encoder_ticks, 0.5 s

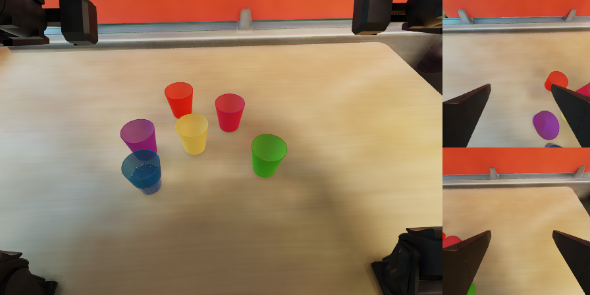R joints 0 70 74 -43 0 1, 354 -312 285, 78 0 -63, -1 -100 -1, 86. L joints -8 78 78 -44 -1 -4, 380 259 263, 72 -8 -69, -9 -100 3, 86. Camera -55 -1 465, 63 -3 -77, -5 -100 0
2043,2840,2887,1556,2045,2055,86,1955,2938,2939,1547,2035,2007,86

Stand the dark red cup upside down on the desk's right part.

2043,2840,2886,1556,2045,2055,86,1641,3262,3089,1590,1948,1868,86
